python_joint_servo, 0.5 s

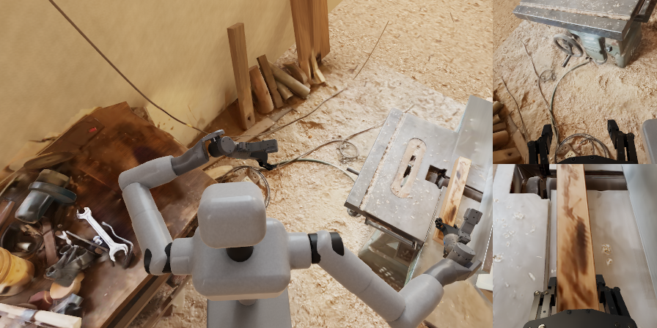R joints -59 46 62 -66 53 23 27, 143 -839 34, 63 -47 -62, -57 -82 4, 48. L joints -82 28 74 -106 -54 49 -25, 394 -135 228, 19 -75 -63, -95 1 -30, 72. Camera -184 -20 1183, 50 -1 -87, -5 -100 -2
right.servo_j([-1.029, 0.799, 1.081, -1.155, 0.917, 0.400, 0.467])
right.gripper.move(0.048)
left.servo_j([-1.435, 0.487, 1.288, -1.854, -0.934, 0.854, -0.442])
left.gripper.move(0.072)

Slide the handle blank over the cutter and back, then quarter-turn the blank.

right.servo_j([-1.091, 0.703, 1.125, -1.250, 0.911, 0.393, 0.473])
right.gripper.move(0.006)
